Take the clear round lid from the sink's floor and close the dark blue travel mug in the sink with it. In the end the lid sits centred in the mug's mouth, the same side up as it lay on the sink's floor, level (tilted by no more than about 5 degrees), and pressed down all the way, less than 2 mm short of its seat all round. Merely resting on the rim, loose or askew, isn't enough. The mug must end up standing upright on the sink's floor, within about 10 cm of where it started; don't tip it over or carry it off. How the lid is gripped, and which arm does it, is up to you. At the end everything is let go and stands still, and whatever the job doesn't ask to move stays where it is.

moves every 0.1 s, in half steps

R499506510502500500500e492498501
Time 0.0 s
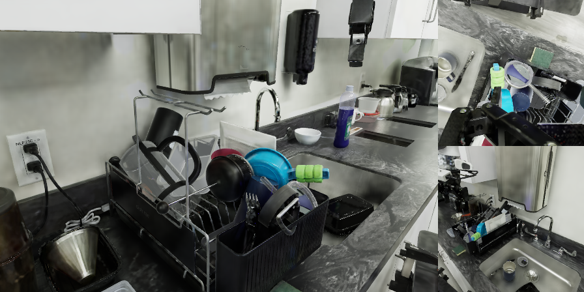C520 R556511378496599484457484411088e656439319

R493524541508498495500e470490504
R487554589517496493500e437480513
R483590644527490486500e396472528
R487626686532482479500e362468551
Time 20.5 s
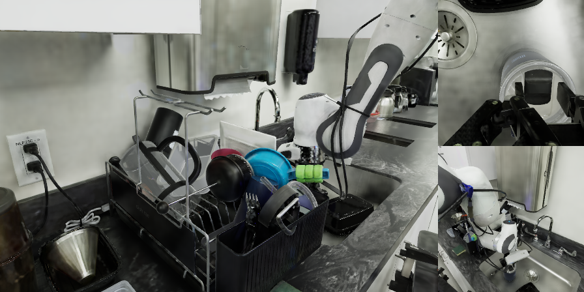C520 R567621442507600499536497407048e616465394

R520394496500498498540
R530368496504498498534
R549358488504498498525
R565356479504498496516
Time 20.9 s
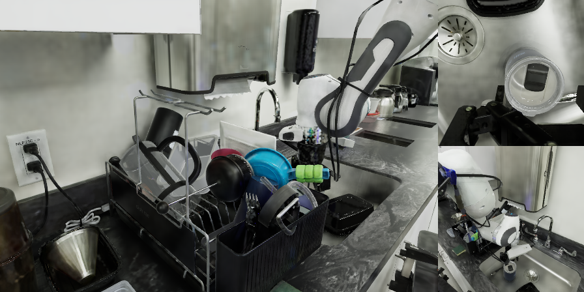C520 R567610444505600498536496407081e620459389

R568380473504498496507
R566404473504498496500
R548436472504498496500
R532460475
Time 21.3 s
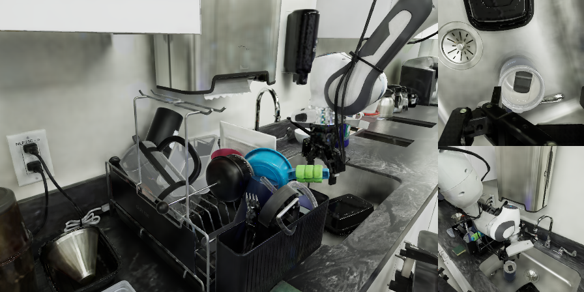C520 R575596443506600499537497407088e624450379

R520474478
R515480481
R513480485
R511480487
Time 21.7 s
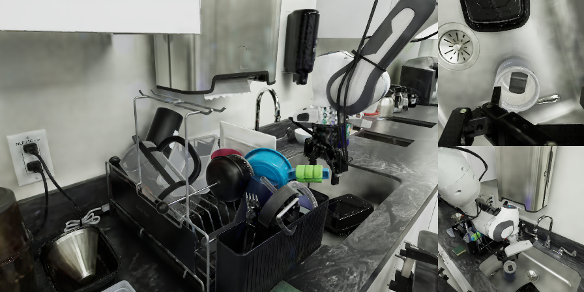C520 R576595442506600498537496407088e624449377

R511480491
R508484493
R506490496
R502496498
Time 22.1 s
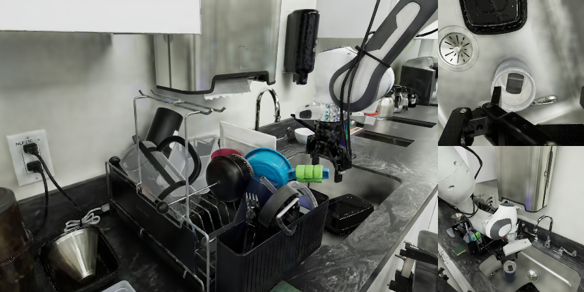C520 R577593441507600500537497407088e624447374

hold
R498504502
R496504504
R496504504
R496504504
R496504504
R494504504
R494504502
R494504504
R494504504
R496502504
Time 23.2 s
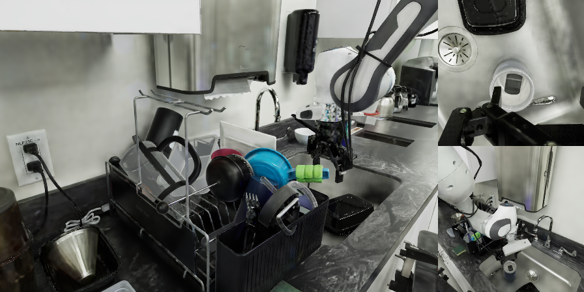C520 R577593440507600500537497407088e624447374

R496502504
R496500504
hold
hold
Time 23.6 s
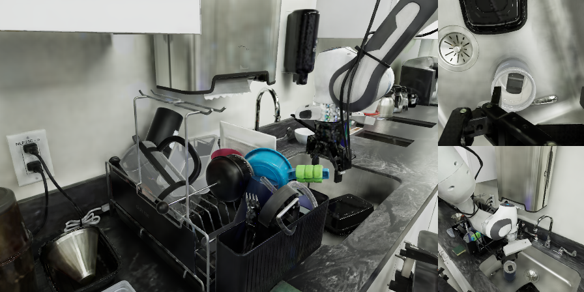C520 R577593441507600500537497407088e624447374

hold
hold
hold
hold
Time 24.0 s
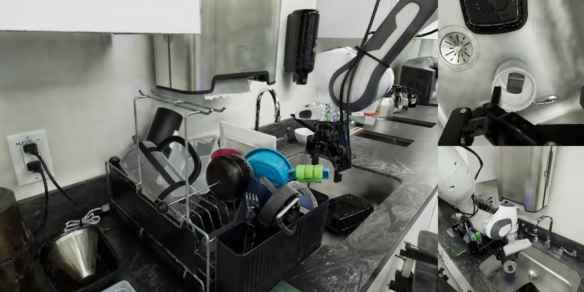C520 R577593441507600500537497407088e624447374

hold
hold
hold
hold
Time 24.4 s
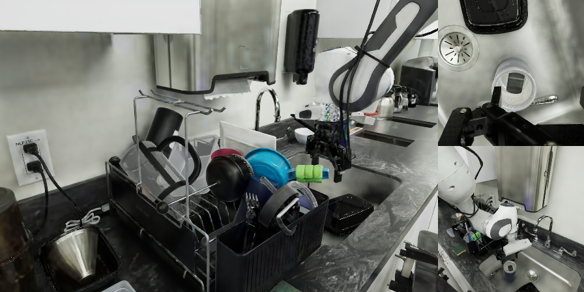C520 R577593441507600500537497407088e624447374

hold
hold
hold
hold
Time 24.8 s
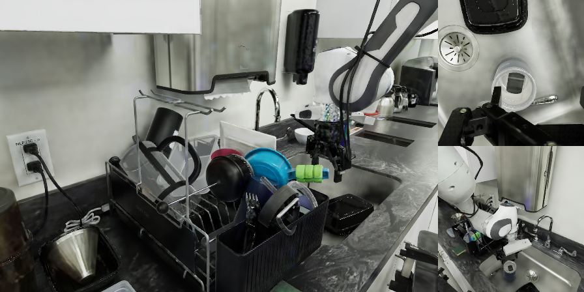C520 R577593441507600500537497407088e624447374

done
